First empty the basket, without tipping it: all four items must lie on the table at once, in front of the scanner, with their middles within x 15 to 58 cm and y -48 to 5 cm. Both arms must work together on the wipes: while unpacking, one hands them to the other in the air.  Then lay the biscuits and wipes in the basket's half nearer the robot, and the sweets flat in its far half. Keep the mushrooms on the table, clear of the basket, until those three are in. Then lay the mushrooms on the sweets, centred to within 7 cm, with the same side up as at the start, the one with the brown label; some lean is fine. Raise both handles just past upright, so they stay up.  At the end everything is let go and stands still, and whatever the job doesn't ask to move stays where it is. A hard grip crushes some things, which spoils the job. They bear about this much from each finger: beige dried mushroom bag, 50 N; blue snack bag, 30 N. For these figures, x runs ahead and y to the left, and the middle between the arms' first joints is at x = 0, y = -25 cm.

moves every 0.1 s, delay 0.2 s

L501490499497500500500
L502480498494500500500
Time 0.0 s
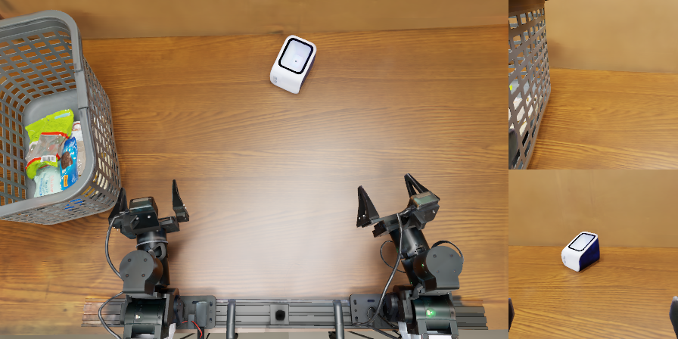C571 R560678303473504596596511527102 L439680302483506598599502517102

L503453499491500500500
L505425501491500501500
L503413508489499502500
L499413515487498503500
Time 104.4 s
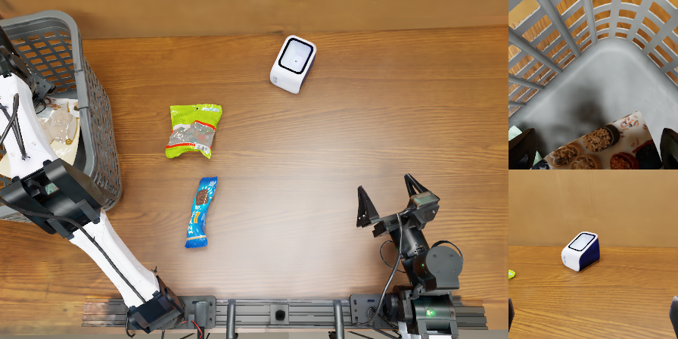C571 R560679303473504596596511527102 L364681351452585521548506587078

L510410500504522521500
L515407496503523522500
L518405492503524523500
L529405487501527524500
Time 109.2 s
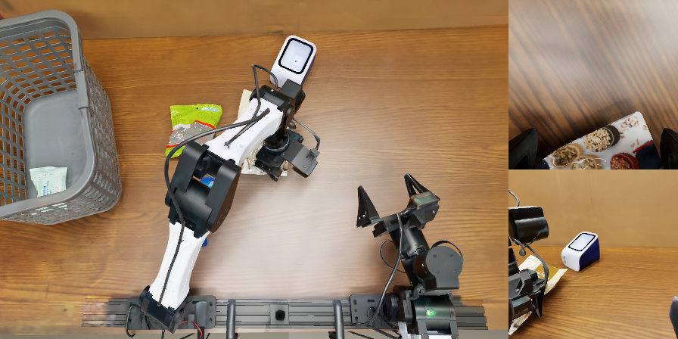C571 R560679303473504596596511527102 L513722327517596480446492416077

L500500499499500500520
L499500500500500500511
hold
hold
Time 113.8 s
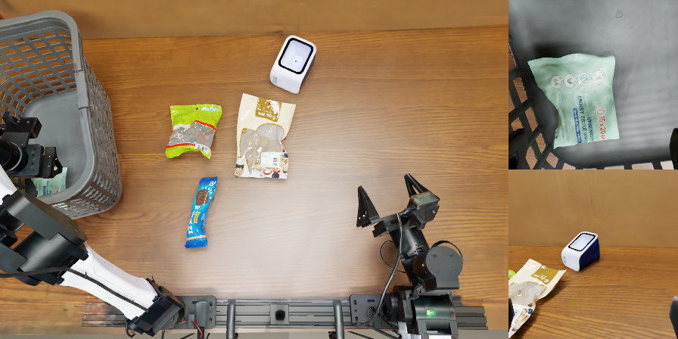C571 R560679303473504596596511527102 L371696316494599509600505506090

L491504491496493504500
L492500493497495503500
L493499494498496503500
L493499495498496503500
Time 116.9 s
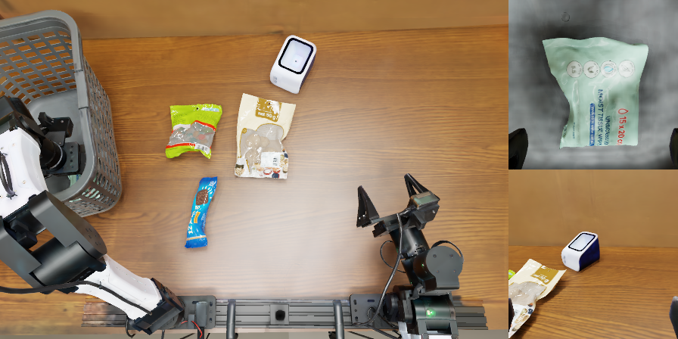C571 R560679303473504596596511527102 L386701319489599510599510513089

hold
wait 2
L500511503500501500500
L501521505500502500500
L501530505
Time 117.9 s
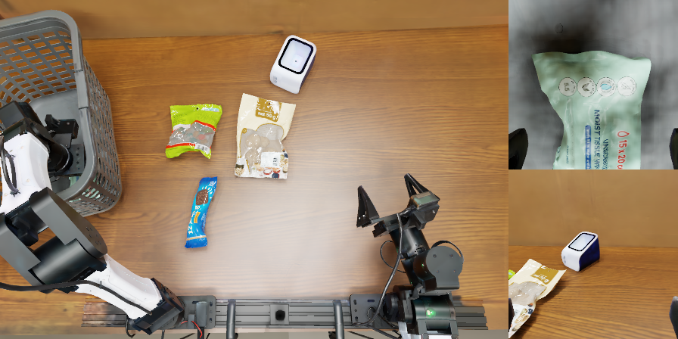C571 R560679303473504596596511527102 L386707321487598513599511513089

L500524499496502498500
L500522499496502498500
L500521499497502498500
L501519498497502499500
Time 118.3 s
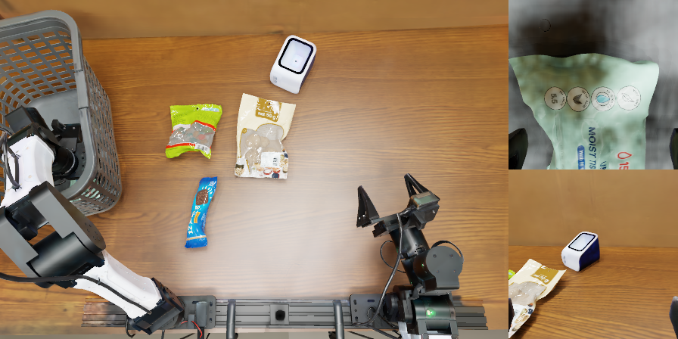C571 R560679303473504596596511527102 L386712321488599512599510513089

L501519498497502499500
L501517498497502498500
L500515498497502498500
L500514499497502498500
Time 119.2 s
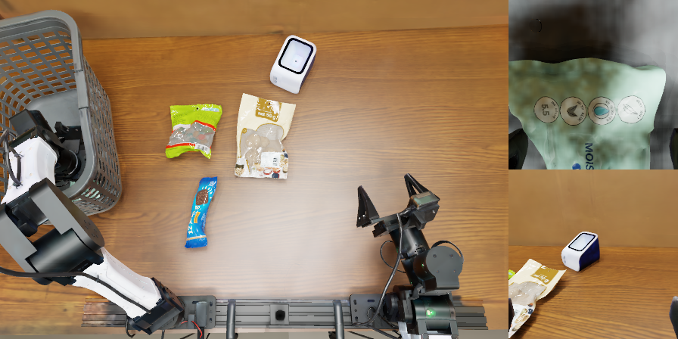C571 R560679303473504596596511527102 L386716321489599512599510512089

L500504499
L500504499
L499504499
L500504499
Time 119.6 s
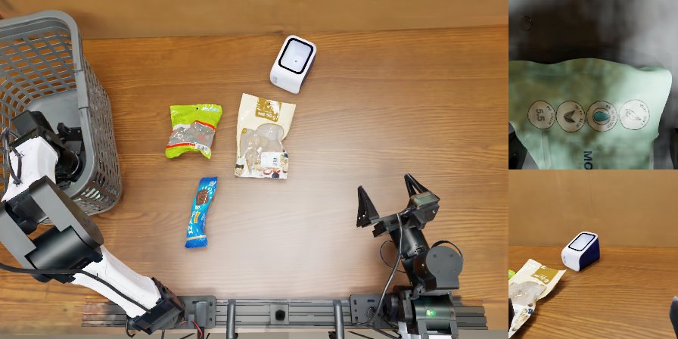C571 R560679303473504596596511527102 L386717321489599511599509511089

L500504499
L500504499
L500504499
L500504499
L500504499
L500504499
L500502499
L500501499
L500501499499499500495
L500502499499499500495
L499502499499499500494
L499501499499499500494
L498501499499499500494
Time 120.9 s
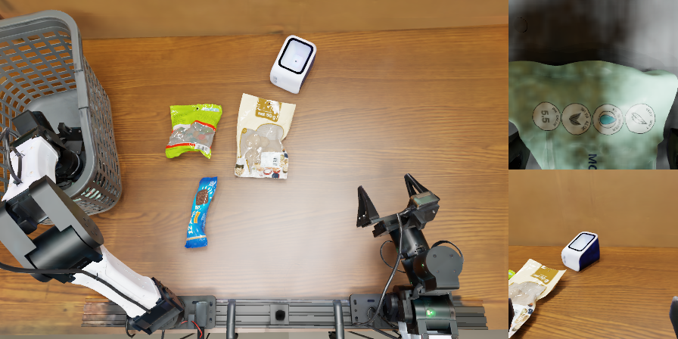C571 R560679303473504596596511527102 L387717321490599511599509510084

L497501498499499501494
L496501498499499501494
L496501498498499501494
L496501498498499502494
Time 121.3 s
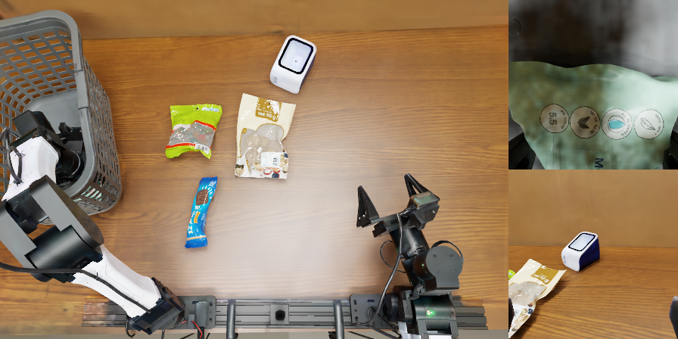C571 R560679303473504596596511527102 L388717321492599512599507510076

L495500498498499502494
L495500497498499502494
L495500498498498502494
L495500497498498502494
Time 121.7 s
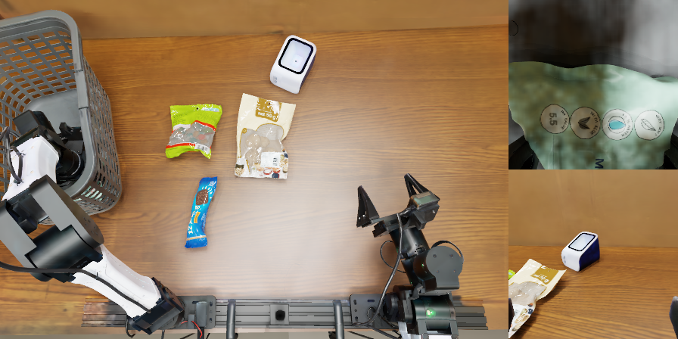C571 R560679303473504596596511527102 L388717321492599512599507510071

L495500497498498502495
L494500497498498502507
L494500497
L494500497
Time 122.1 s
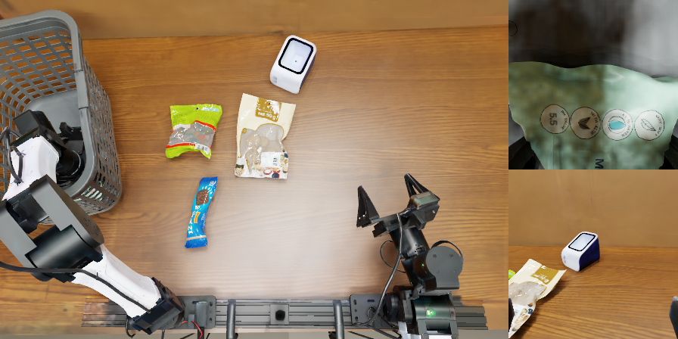C571 R560679303473504596596511527102 L388717321492599512599507509070

L494500497
L494500497
L494500497
L494500497
L494500497
L494500497
L494500497
L494500497
L494500497
L494500497
L494500497
L494497499
L493493501
L492489502
L492486503
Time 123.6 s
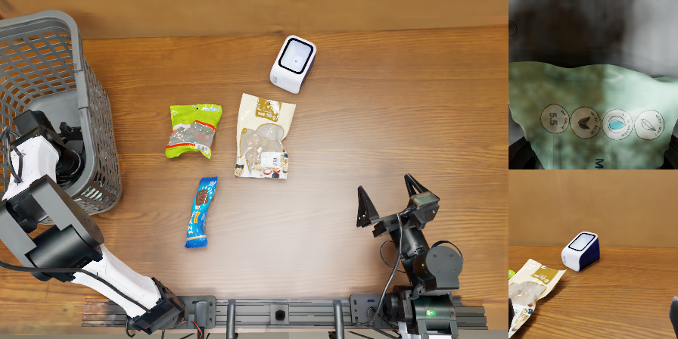C571 R560679303473504596596511527102 L388717321492599511599507509070

L491479505501499503500
L490473506502499503500
L490463509503499503500
L488454512505498504500
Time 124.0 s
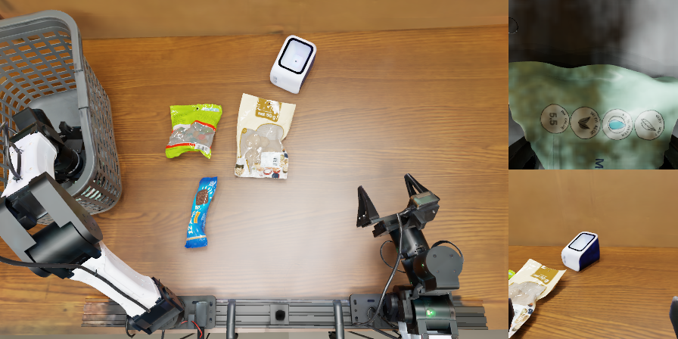C571 R560679303473504596596511527102 L388717321493600507599506509070

L488455513506498505500
L490459511506498505500
L492467508506499504500
L492471508506499504500
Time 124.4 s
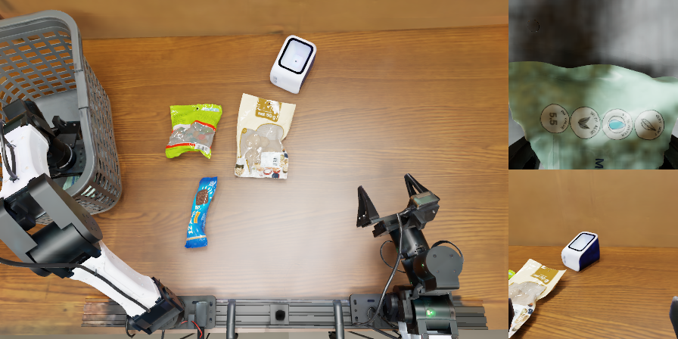C571 R560679303473504596596511527102 L387710321494600505599506509070

L493474508506499504500
L493474508506498504500
L493475508506498504500
L493476508506498504500
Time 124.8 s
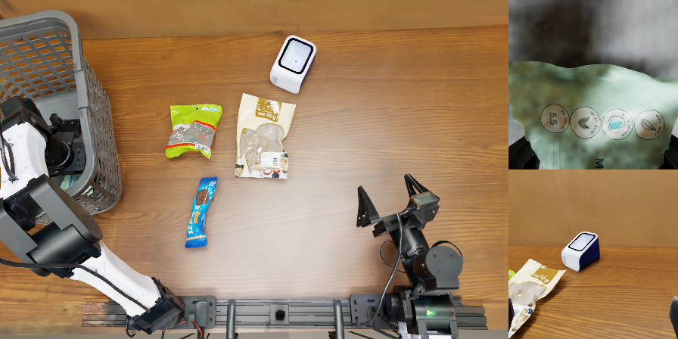C571 R560679303473504596596511527102 L387709321494600505599506509070

L494479506506499504500
L497482503504499503500
L498485502504499502500
L498490502503499502500
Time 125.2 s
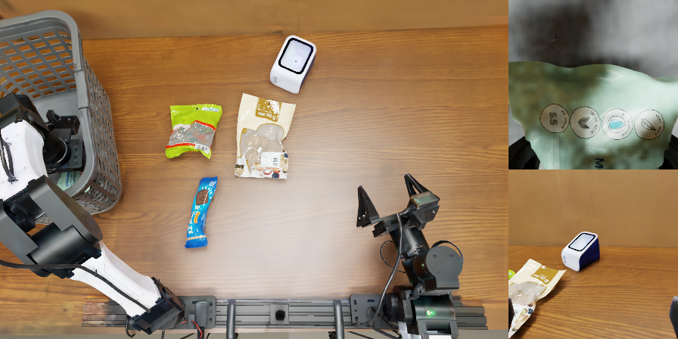C571 R560679303473504596596511527102 L386706323492599507599507509070

L499496500
hold
hold
hold
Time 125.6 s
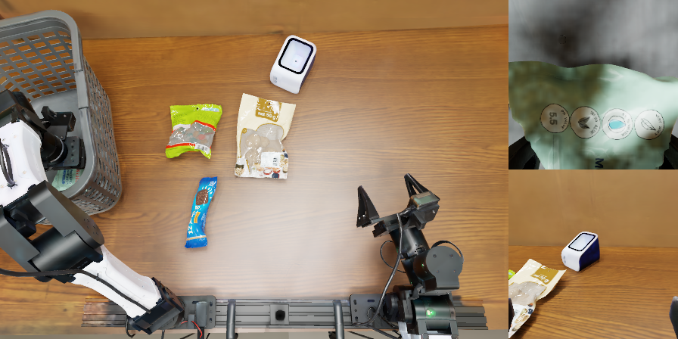C571 R560679303473504596596511527102 L385703323490599510599509510070

L499489502503498497500
L498477504506497495500
L497453507514494491500
L497435509520492488500
L502420507525491485500
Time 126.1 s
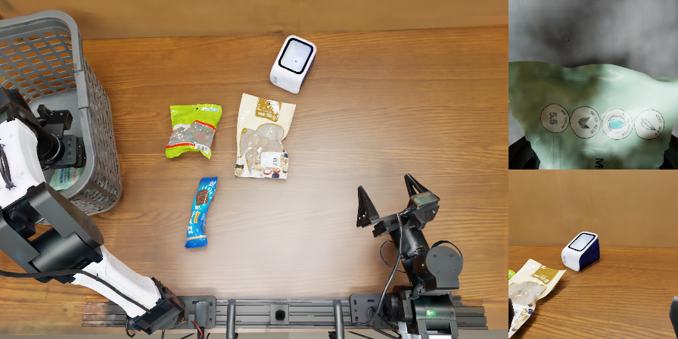C571 R560679303473504596596511527102 L385699323492599511599507512070

L507414507527492485500
L516416504527494483500
L521418503527495483500
R495496500499497504500 L531421502527495482500
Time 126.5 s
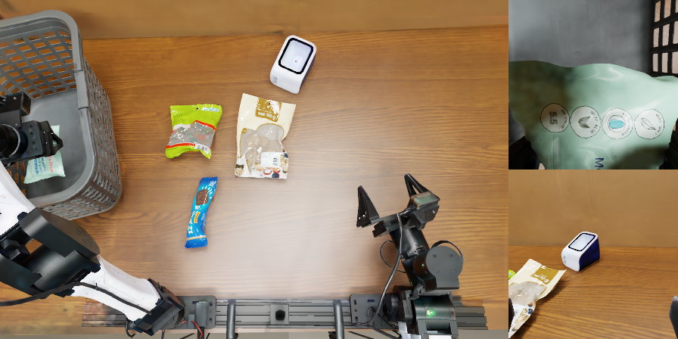C571 R560679303473504596596511527102 L383674322500595532597492523070

R490491500498494507500 L538423502526496481500
R481482502494488515500 L551428503523496479500
R472472502492483521500 L559433505521497478500
R465460503491479526500 L570448510516498474500
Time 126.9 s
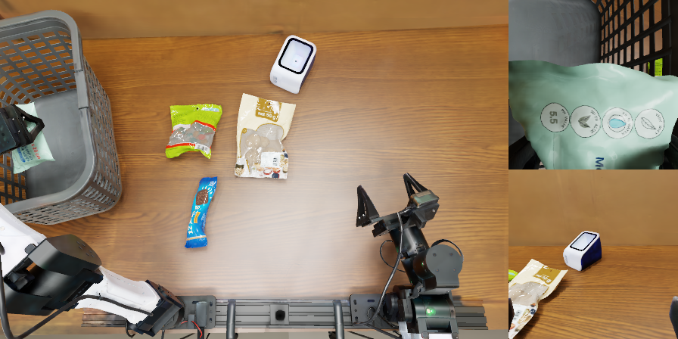C571 R559679304471505596595515528102 L391648320509584554593473526070

R462446503493477528500 L580459515513500471500
R461447505490476529500 L587480522509503466500
R460451507487476529500 L587498525505506462500
R460455508485475528500 L585521523498509460500
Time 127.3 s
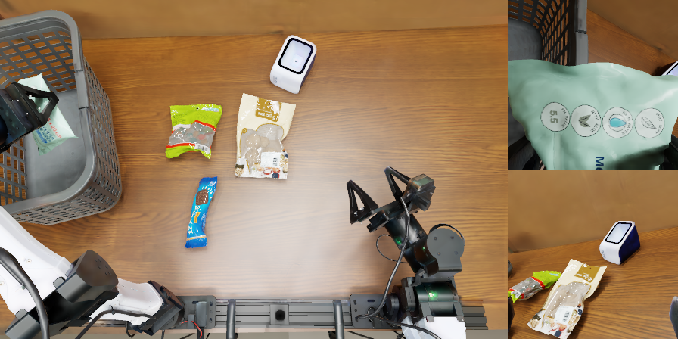C571 R551675306453508588582541540102 L411630322521569569586453521070

R461457510484475527500 L583534519494511460500
R463461511483475526500 L582543511491513461500
R463465511481475524500 L581545504489514463500
R464470512480475523500 L580548499487516465500
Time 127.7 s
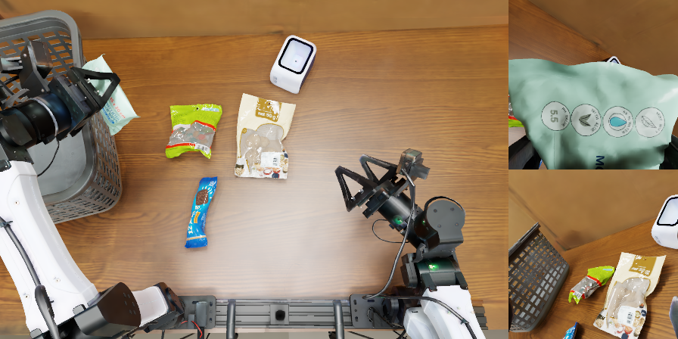C571 R540668311434507574558568545102 L437634331547554570569428509070

R464472512479474521500 L578550498486517466500
R466479513477474519500 L576553498484517467500
R467482512477474518500 L575555498482517468500
R469488511477475516500 L575554500480518469500
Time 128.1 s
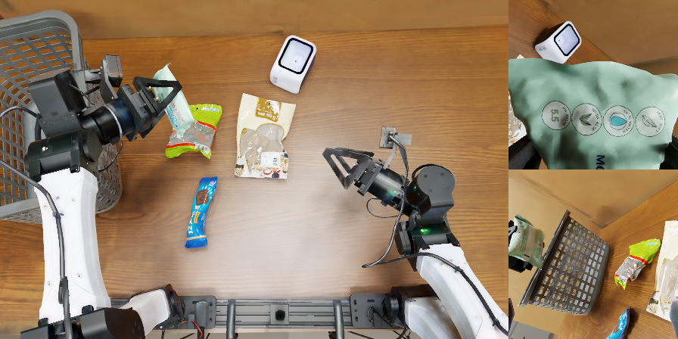C571 R531667316417507556531589534102 L462648335571537560547412499069

R471494511475475514500 L574558503477519469500
R475497509477477511500 L566561496473518473500
R478497508480479509500 L558560487469518477500
R483494505486483507495 L542548482472515484500
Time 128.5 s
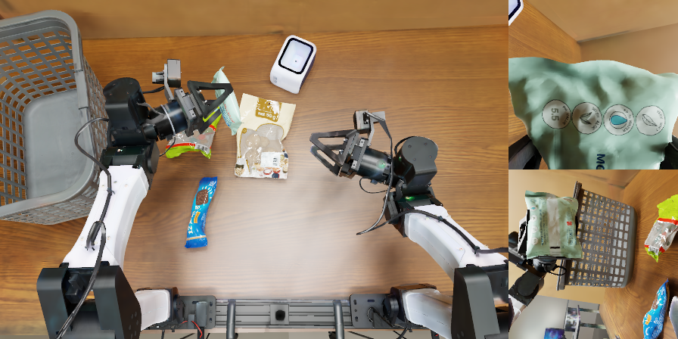C571 R522670321406505535510599512102 L486657339588513546520403489069

R486492504490486505495 L531540482476512489500
R490489503496491504500 L517532485481508494500
R493486504500494503500 L510527489485506497500
R495485505502496502500 L505525492489504499500
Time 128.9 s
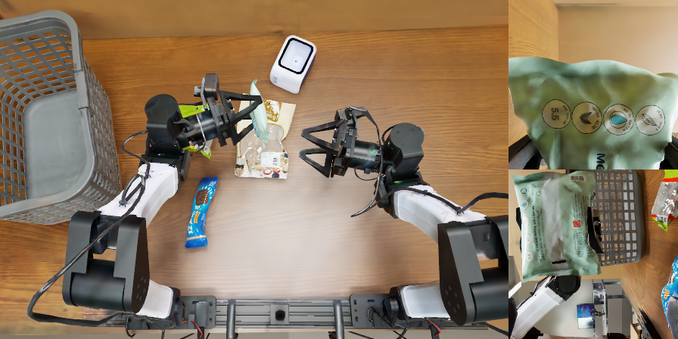C571 R518673322402503521502600494098 L500665337595503532502400502069

R495486506503497501500 L504524493491504500500
R495485506504497501500 L504525493492504500500
R495485507505497501500 L504525494492504501500
R496489505504498500500 L504521494494503501500
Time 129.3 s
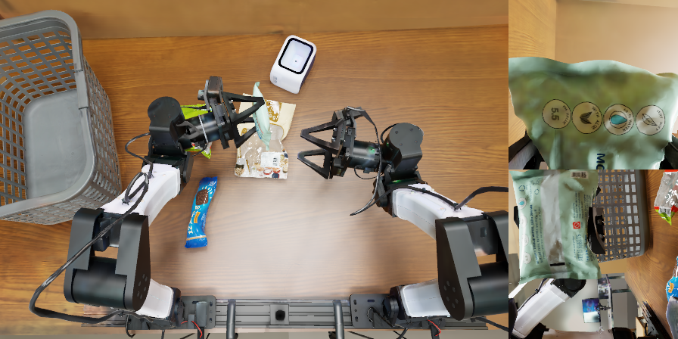C571 R518673322402502518501600492098 L500666336595502531500400507069

R498494503 L503511496497502500500
R499497501 L501504498
R500497501
hold
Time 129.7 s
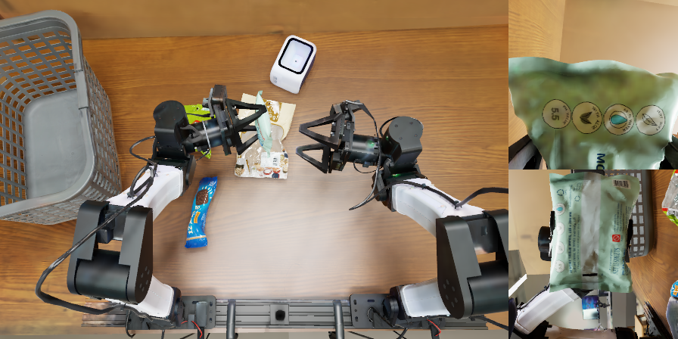C571 R517670323401501516500600494098 L501672334596505528501401513069

hold
hold
hold
R490500504
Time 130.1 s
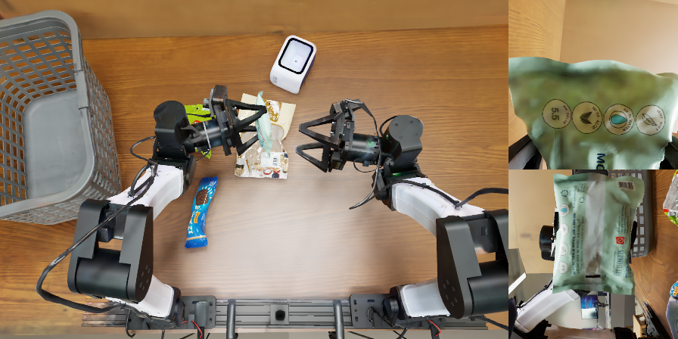C571 R517670323401501516501600495098 L502672334596504527501401513069

R479500507
R470502510
R468505513498503500500
R473505514498505500500
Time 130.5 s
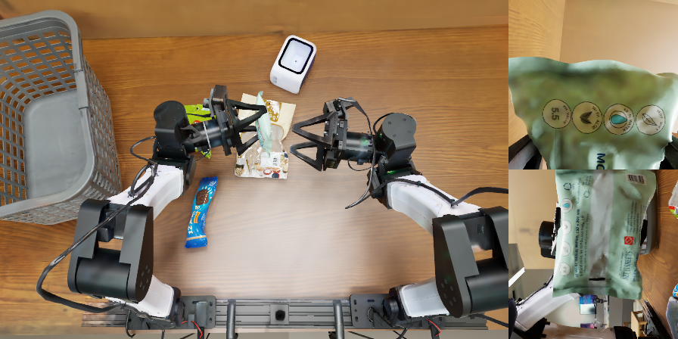C571 R512669323401501513501600497098 L502672334596504527501401513069

R477504513498505500500
R483503512498505500500
R485503511498505500500
R491504509498505500500
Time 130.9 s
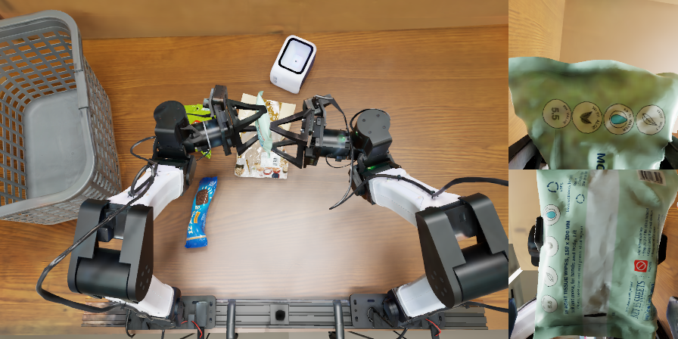C571 R502670325401501512501600497098 L502672334596504527501401513069

R496504508497504500500
R500504507497504500495
R501504506497503500495
R501504506497503500494
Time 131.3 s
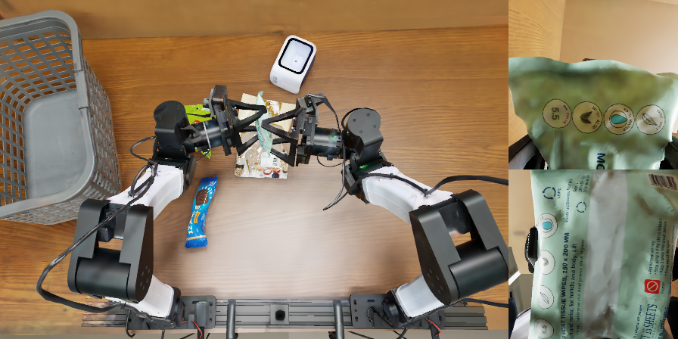C571 R499669326401501514501600498097 L502672334596504527501401513069

R501504505497502500494
R501504504498502500494
R501502503498501500494
R501501502499501500494
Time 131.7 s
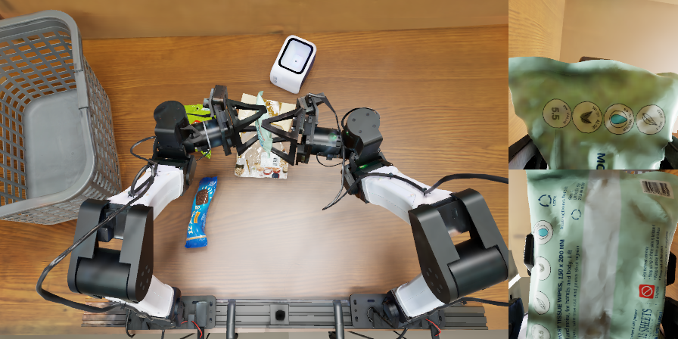C571 R499670327401502515501600497088 L502672334596504527501401513069

R500500501500500500494
R500500501500500500494
R500500500500500500494
R501499500500500500494
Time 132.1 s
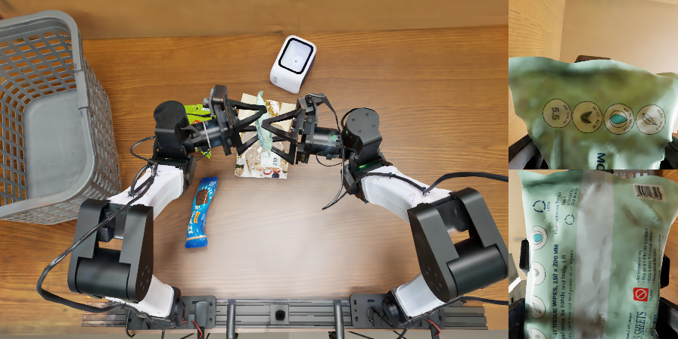C571 R499671327401502516501600495079 L502672334596504527501401513069

R500499500500500500494
R500499500500500500494
R500499500500500500494
R500500500500500500494
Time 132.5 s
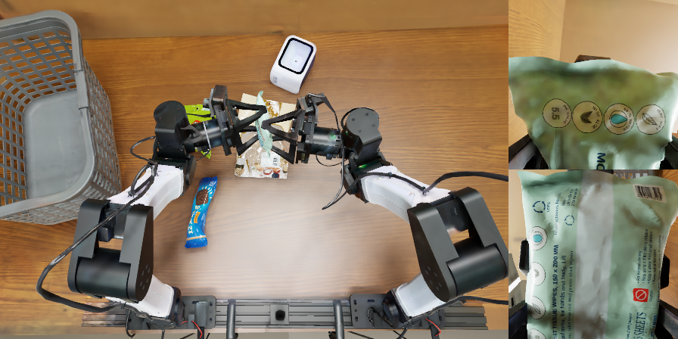C571 R499671327401502516501600495073 L502672334596504527501401514069

R500499500500500500494
R500499500500500500495
R500499500500500500495
R500499500501500500507
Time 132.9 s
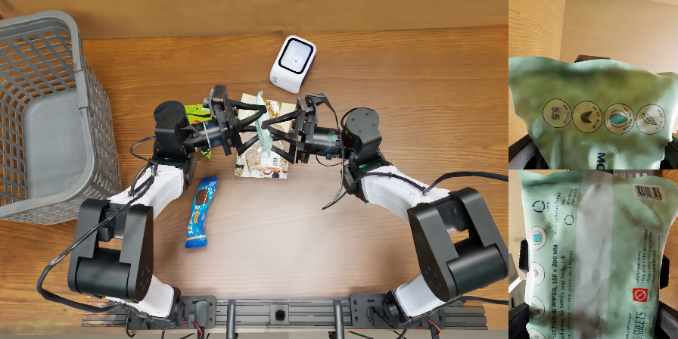C571 R499671327401502516501600495070 L502672334596504528501401514069

hold
hold
hold
L500500500501500500522
L500500500501500500522
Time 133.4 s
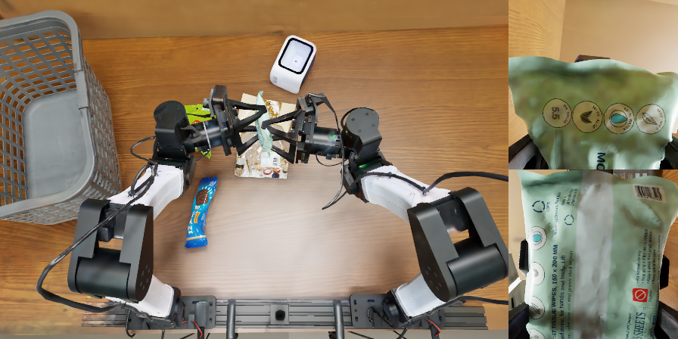C571 R499671327401502516501600495070 L502672334596504528501401514069

L500500500500500501511
hold
hold
L500497500
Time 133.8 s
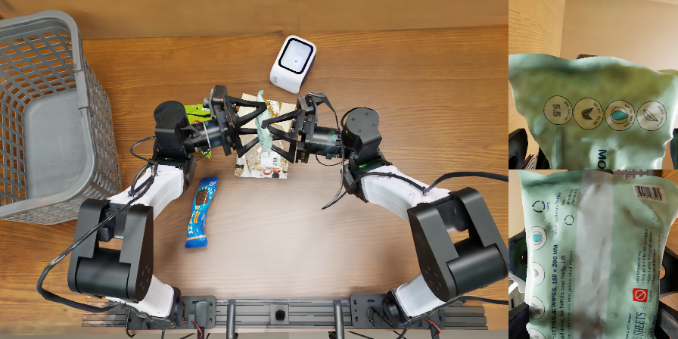C571 R499671327401502516501600495070 L502672334596505527501401514090

L493497498
L485497496
L477496492
L471494489
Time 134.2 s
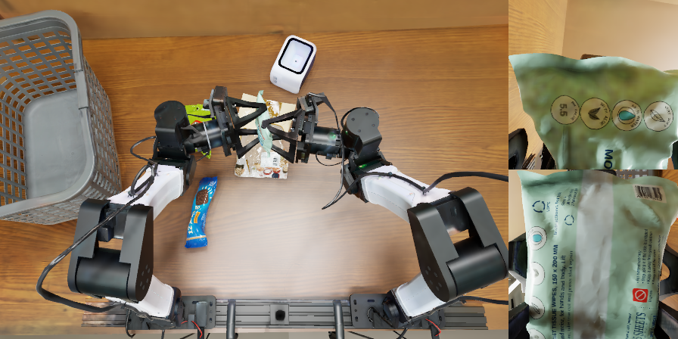C571 R499671327401502516501600495070 L501673334596505528501401514090

L468493484503502501500
L467493480504503502500
R500504496500501496500 L476497476506504507500
R500508492501503492500 L485500474510506511500
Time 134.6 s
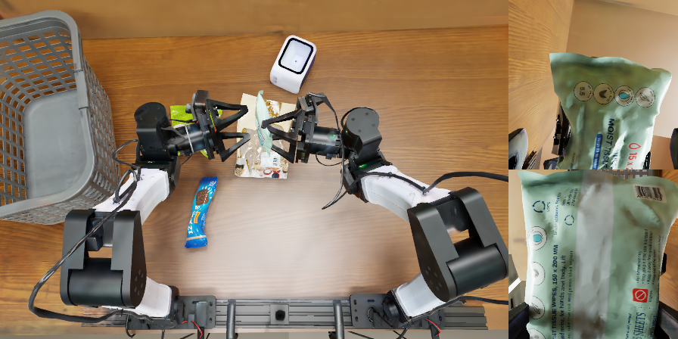C571 R499671327401502516501600495070 L491674333595508530502402519090

R501511482505504484500 L490500474518508519500
R502511472511504478500 L487496480526510526500
R503514469515503473500 L484496486533512532500
R504520472517503470500 L481502491535513536500
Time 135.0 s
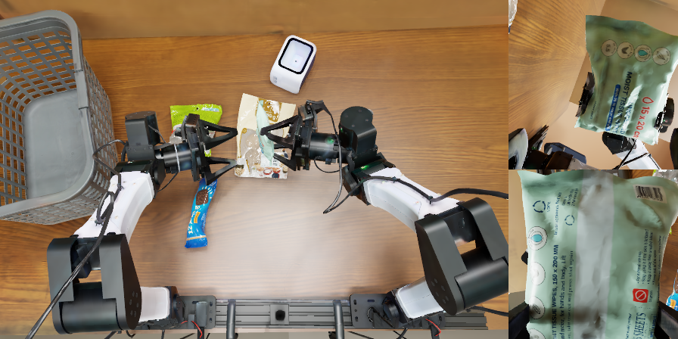C571 R500677324403517517515598486070 L485681320595523523514408536090

R506524478517504467500 L477509492532513538500
R508522483518504466500 L474513491526513539500
R510518487518503466500 L471516490521514539500
R512514490517503467500 L469519489517515539500
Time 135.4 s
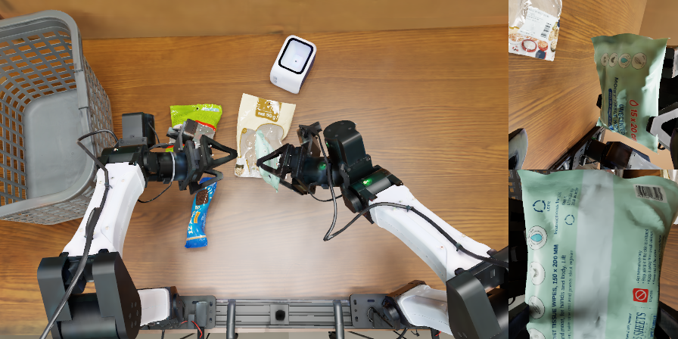C571 R501686311415549518548587489070 L480684313586549517547413515090

R513514490515503467500 L468523489513516538495
R515516490514504466500 L467525489511517538495
R516516491514505466500 L468529491509517537494
R517515493514505466500 L468532491508517537494
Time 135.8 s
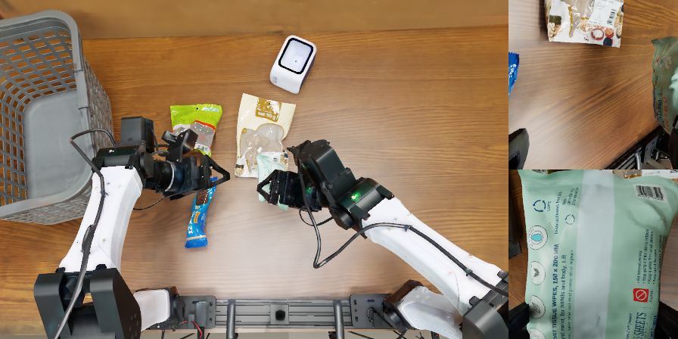C571 R503695302438576521577563498070 L471693307565575511576435498087

R519517495513506466500 L470532490505515533494
R519522495512506466500 L472530489503513529494
R520527495510507467500 L477521493502509523494
R519528495509508469500 L482515494501507518495
